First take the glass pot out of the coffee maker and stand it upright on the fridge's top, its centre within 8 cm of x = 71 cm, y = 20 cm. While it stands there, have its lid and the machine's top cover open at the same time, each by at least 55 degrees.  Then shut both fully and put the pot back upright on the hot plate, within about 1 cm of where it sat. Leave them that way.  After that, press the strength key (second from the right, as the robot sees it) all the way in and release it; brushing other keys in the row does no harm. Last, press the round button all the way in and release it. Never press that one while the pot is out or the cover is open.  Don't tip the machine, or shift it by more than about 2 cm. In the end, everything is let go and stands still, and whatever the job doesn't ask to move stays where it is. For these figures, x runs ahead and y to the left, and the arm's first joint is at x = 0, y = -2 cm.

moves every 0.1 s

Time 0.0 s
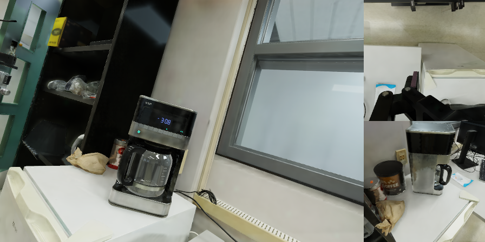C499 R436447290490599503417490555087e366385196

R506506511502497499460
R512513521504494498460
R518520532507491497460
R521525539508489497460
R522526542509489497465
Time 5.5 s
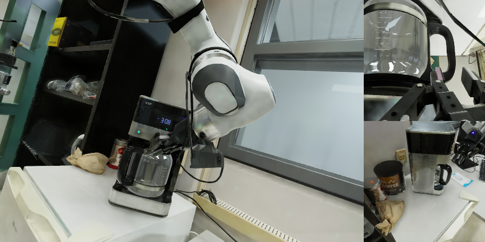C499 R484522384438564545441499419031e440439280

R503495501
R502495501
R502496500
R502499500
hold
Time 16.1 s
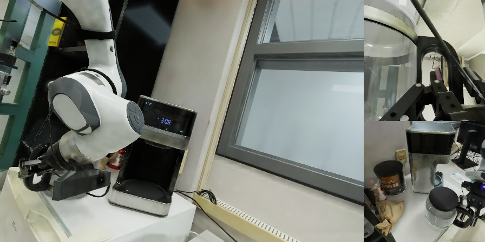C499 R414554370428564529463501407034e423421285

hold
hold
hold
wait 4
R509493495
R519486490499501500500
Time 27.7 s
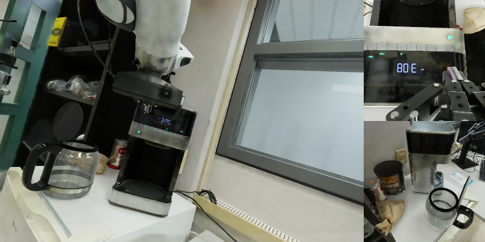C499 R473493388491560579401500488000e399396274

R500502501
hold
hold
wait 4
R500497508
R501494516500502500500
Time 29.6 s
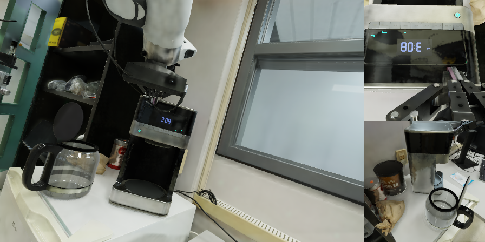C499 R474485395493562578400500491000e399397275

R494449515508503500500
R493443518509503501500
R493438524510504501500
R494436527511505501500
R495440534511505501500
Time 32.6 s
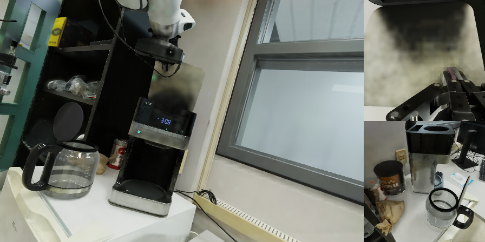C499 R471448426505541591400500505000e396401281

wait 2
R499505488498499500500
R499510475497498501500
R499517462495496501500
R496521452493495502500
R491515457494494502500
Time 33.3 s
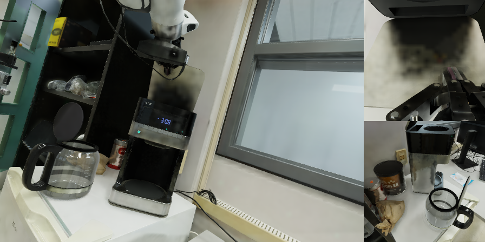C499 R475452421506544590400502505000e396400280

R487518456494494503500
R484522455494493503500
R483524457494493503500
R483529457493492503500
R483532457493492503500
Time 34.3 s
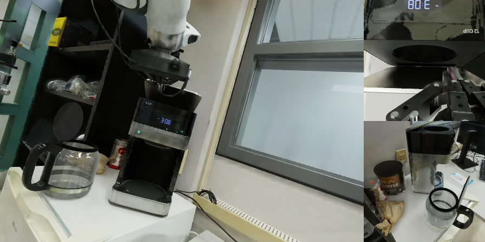C499 R476474399499556583400502497000e397395274

R485521473494493503500
R486519474495494502500
R486517471497494502540
R484516469498494502540
R474520469500488503538
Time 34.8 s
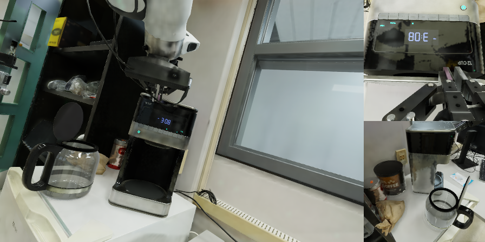C499 R476482394496560580400503493011e398395274

R464523470502482504529
R467516475502485504520
R464518476503484504512
R460520478503481504500
R460519481503482504500
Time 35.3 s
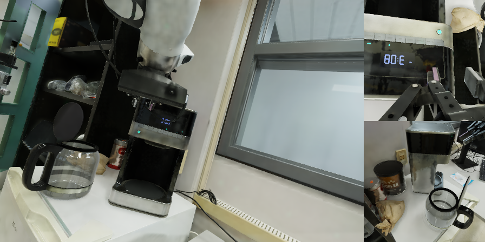C499 R469490387481559578403502475040e400395273

R460524480503481504500
R459528479503479504500
R463527481502481504500
R462530479501480504500
R460532479501478504500e515509504
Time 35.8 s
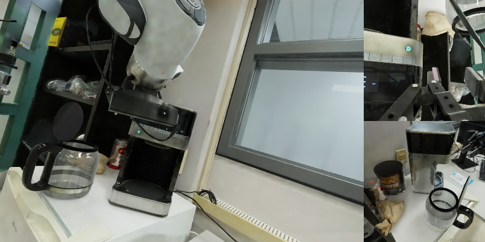C499 R458500381461555574412501452040e404398275

R463527481501481503500e514507502
R463527481501480503500
R462528481502479503500
R465523483501481504500
R463523488501483503500
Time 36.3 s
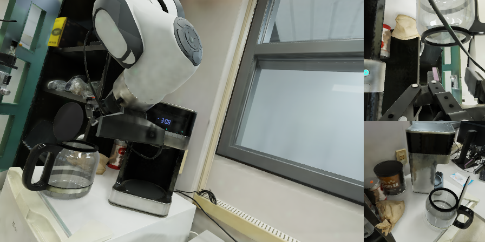C499 R447511376445552565424502435040e408402278

R461522493501484503500
R458518499500487503500
R456514504499490503500
R458510507499493502500
R459507508499495502500
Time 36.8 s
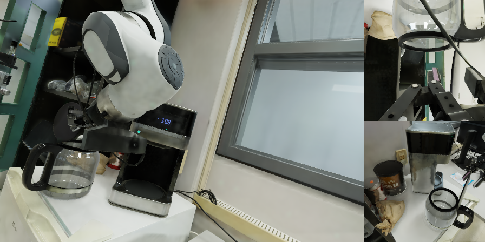C499 R434517377437550559432501426040e408405281

R470504505499497501500
R480503501
R488502498
R492501496
R497505501
R502509506
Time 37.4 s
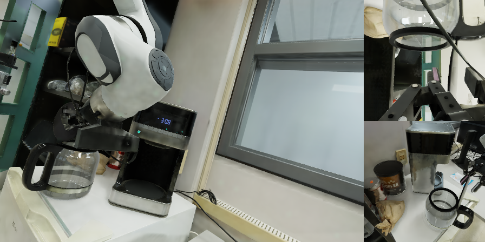C499 R430518379435550558434501425040e406406282

R506513511
R510517515499501501500
R511521516499503501500
R511523515499504501500
R510524512499505502500
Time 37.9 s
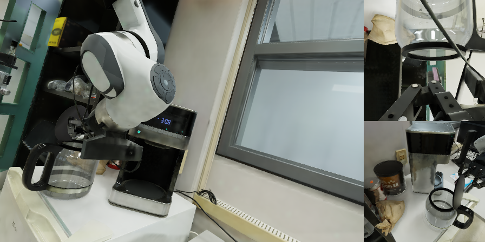C499 R434524383437550559432502427040e408410286

R509524510499505502500
R510521505499504501500
R511518500
R511514495
R511511492500499501500
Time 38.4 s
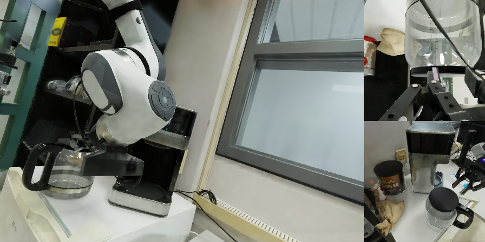C499 R438532384440551562428500430040e410416289

R512508485500494501492
R511506478500489502492
R501505468498482500494
R492506461496478498500
R489504470496483498500e507499496
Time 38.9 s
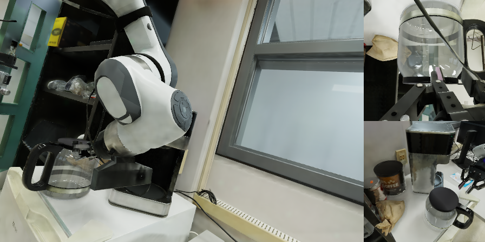C499 R442536375434554553438502421031e415419289

R482503474496485497500e499494496
R477502476496486496500
R475500476496487496500
R475498477495488497500
R479495480496491498500
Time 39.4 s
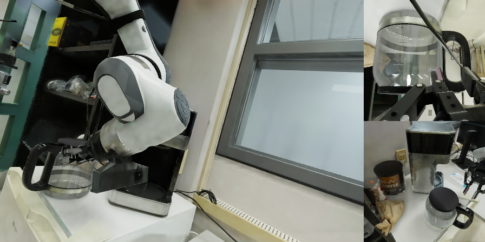C499 R438539369431559542450502414032e414419289

R481493480496493498500
R483493479497494498500
R484493478497494497500
R484493479497495497500
R484493480496495497500
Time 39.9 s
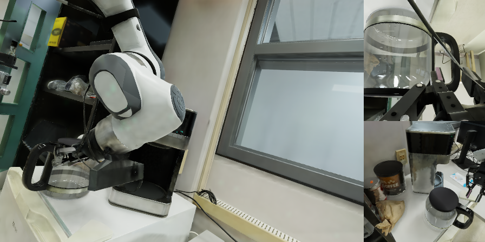C499 R435540366430562535456502410032e412417289

R484494480496495497500
R486494481497496497500e494482489
R488493483497497498500e496483489
R490492485498498499500
R490491488
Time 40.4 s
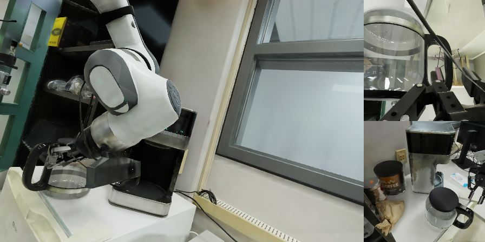C499 R433540364430564532459501409032e411415288

R491491489
R491492489
R492492491
R495494493
R498496496
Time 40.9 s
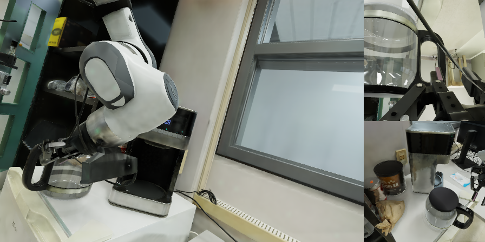C499 R431538361430565531460501408032e410413286

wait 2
R501503501
R501503502
R501503502
R501502502
R501502502
R501502502
R501502502
R501502502
R501502502
R501502502
R501502502
R501502502
R501502502
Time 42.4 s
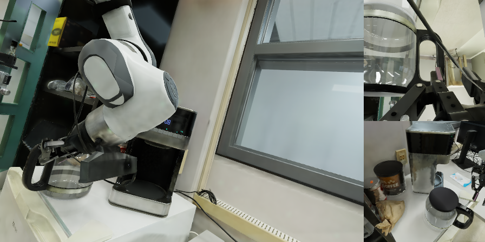C499 R431538361430564531460500408032e410412286

hold
hold
hold
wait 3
R493506503
R486513507
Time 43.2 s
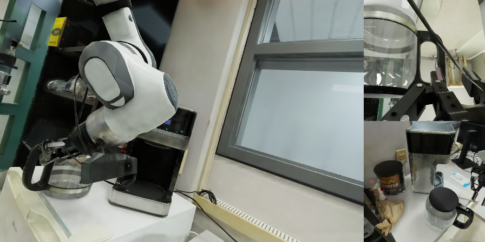C499 R430539361430565530460500408032e410413287

R478522513
R472530518
R472531518
R474529517
R479523515
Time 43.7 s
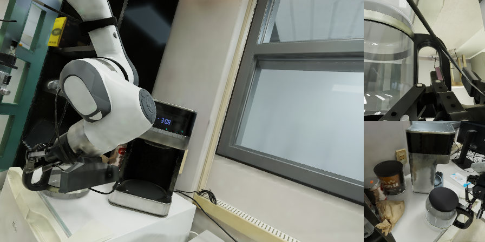C499 R419548366429564529460498408032e408417291

R482517514e499508505
R484513513e500506503
R484511513
R490507510
R496504506
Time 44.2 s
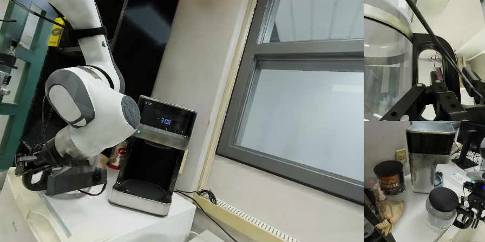C499 R412552369429565529461498408032e406420293

R501502504
R503501503
R503500503
R503500502
R502500502502501500468
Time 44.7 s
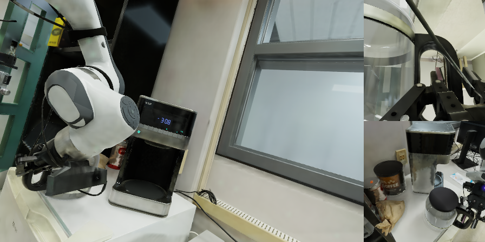C499 R413553370430565530460499408031e406420293

R501501501501501500468
R501501500501500500470
R500501499501500500480
R500500499501500500485
R500500499501500500485
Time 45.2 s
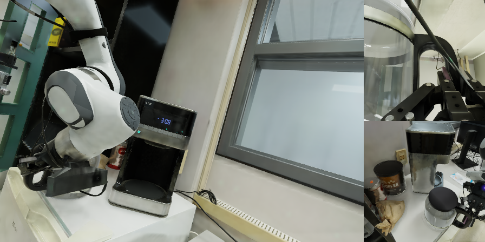C499 R413553370430564531460500409014e407420293

R500500499500500500485
hold
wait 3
R501492498503499499490
R503483497506498497490
R509470496505498497490
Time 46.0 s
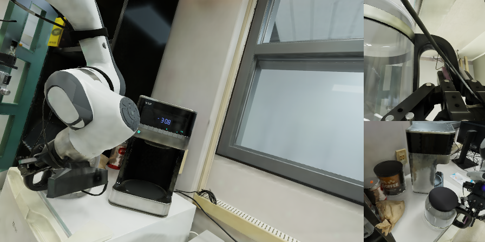C499 R413553370430564531461502408015e407419292

R513456495504499498490
R515448494
R513444492
R506452492e501469476
R499461492e501475480
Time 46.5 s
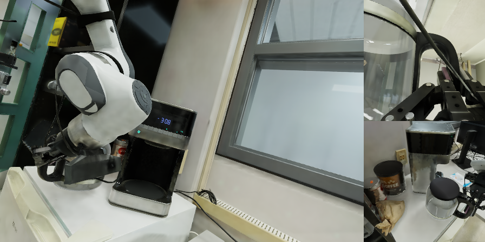C499 R420544371433566534460507408015e407414289

R494470492499498503490
R492476493499498503490
R491478494499499503490
R493480496
R496483498
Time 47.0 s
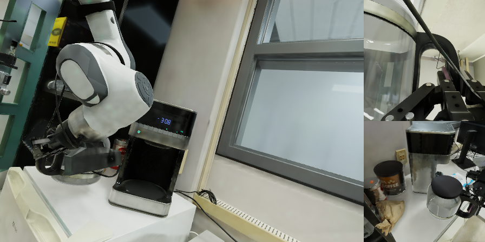C499 R419540369432565533461505408015e407411287

R499489498
R501496499
hold
R500504500
R500504501
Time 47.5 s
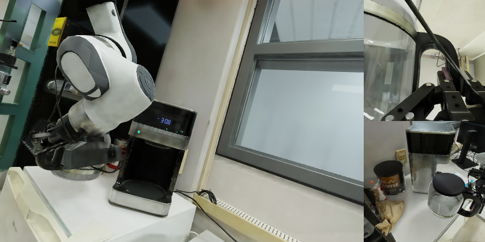C499 R418536368431564533461505408015e408409285

R500504502
R501503503
R502503503
R502503503
R502503503
R514503498500502500490
R526504494500504500490
R539503489500506499490
R548502486500507499490
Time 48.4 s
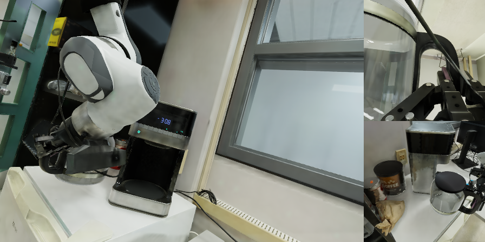C499 R422537367432564535458505409015e409409284

R544501488500506500490
R543500490500506500490
R543501493500506500490
R538501495500505500490e518509497
R540502501500505501490e520513498
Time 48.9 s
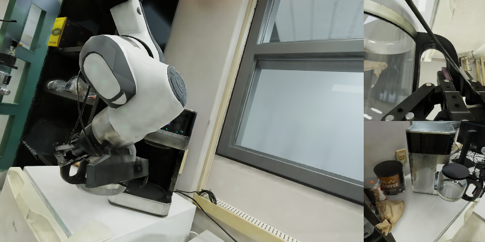C499 R441537362437565541449505414015e415411282

R543502505500505501490
R539502508500504501490
R540503515500504501490
R540504522499503501490
R535505523499503501490
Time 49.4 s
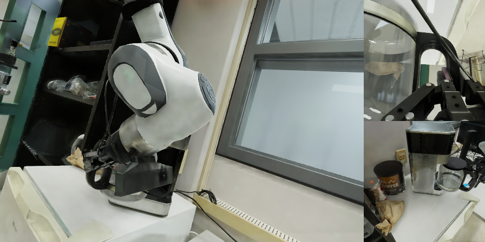C499 R454537364439565546444505418015e421415282

R533506530
R531506536500502501490
R526505542
R520504546
R513504547
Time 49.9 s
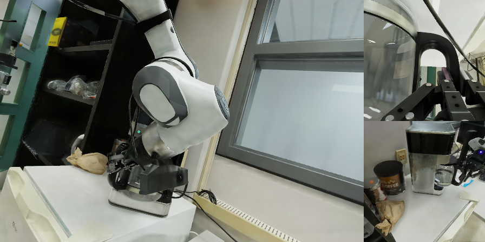C499 R464538376441565547441505419015e426425286

R507504548
R504504546
R503504544
R503503532
R503503520
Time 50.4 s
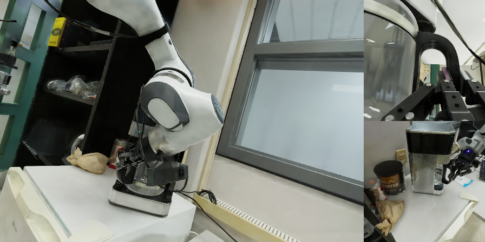C499 R465539389441565548441505420015e427434289

R502503511
R502502507
R501501505
R501500505
R501504504498500501490
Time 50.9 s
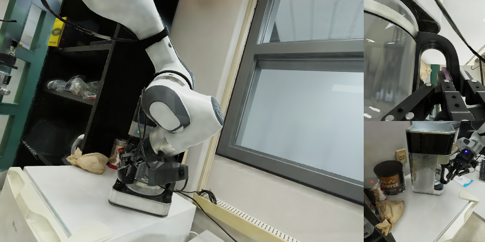C499 R465539391440565547441504419015e428437290

R501509502497500502490
R501509501497500502490
R501508500
R501506499498500500519
R501506498498500500519
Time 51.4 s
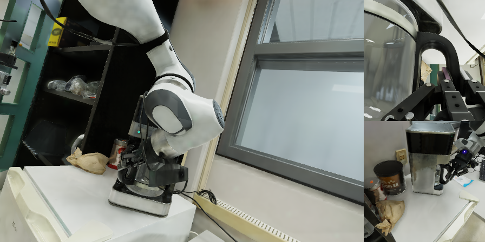C499 R465540392439564546441502419015e429440290

R500506498498500500519
R500507497498501500512
R499509496
R499509496
R499507497
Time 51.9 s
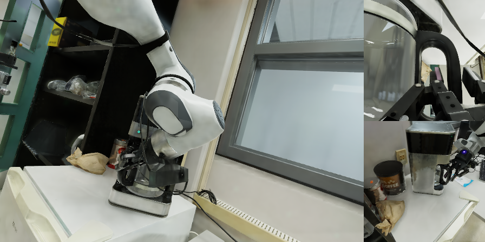C499 R465541392439564546441501419033e429440290

R499504498
hold
hold
hold
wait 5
R509493494
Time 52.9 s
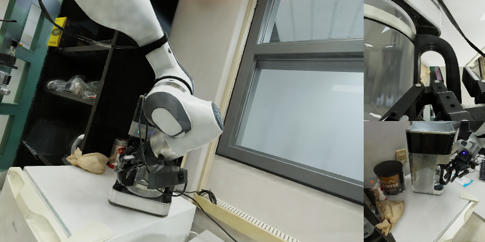C499 R465542392439565545441501419033e429441290

R518487487
R526479481500502502500
R529472477501503503500e516485482
R528461472502509505500
R526453470503515506500
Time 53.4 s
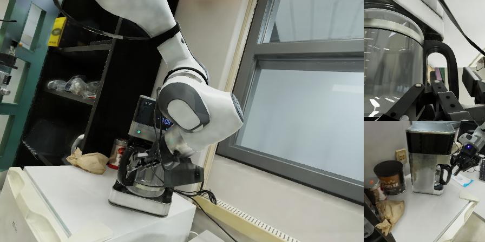C499 R477536386443566549436501423033e431436287

R521449476504520506466
R516447485505524506466
R512450495505526505469
R509454501505527504478
R508458505505528503487
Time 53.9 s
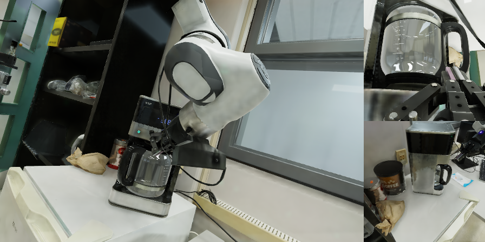C499 R488520382456563564418501443004e430422281

R508460507504528503500
R508461508504528503500
R510461508504527503500
R510463508503526503500
R511465507503524503500
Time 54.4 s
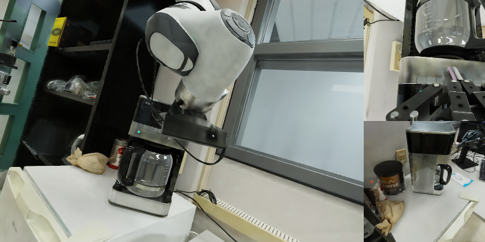C499 R495505387483560579403502478000e422410277

R505475504503517503500
R500485501503510502500
R497494499502505502500
R497498498502503502500
R497498499
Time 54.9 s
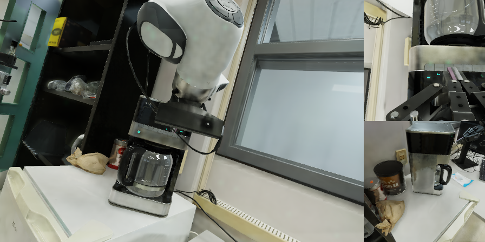C499 R496501387491559580401501488000e418406276

R497497501
R498496501
R499496501
R500497500
hold
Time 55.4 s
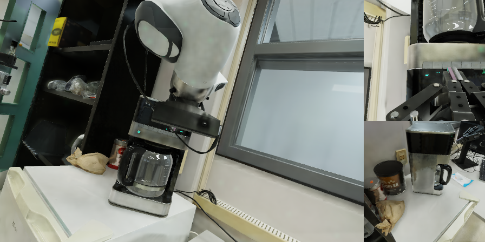C499 R495500388491557581401499490000e418406276

hold
hold
hold
hold
hold
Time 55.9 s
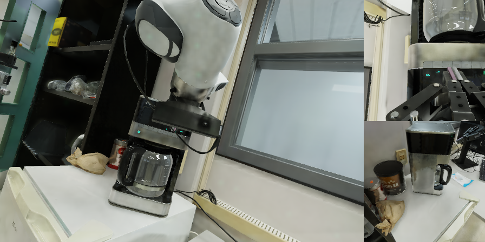C499 R496500387491557582401500490000e418405275

hold
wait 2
R503508505
R505514510500499500500
R506514510
R509518513
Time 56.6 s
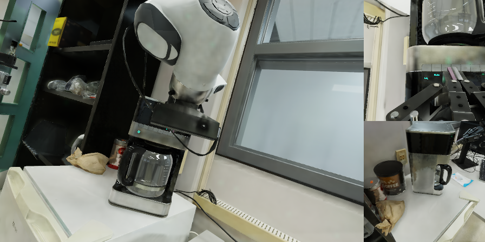C499 R495502388491557581401500489000e419406276

R511518516
R513517518
R512514516
R511510513
R509507511
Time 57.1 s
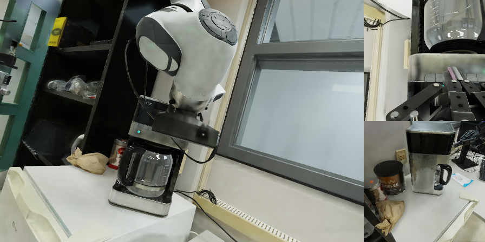C499 R496506390491558581401500489000e420410278

R508504509
R507503508
R504502509
R502501510
R500500509
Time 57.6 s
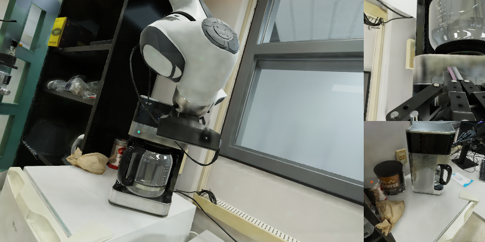C499 R498507393491557582401501488000e422413280

R499499509
R499499509
R498499508
R498499506
R498499505
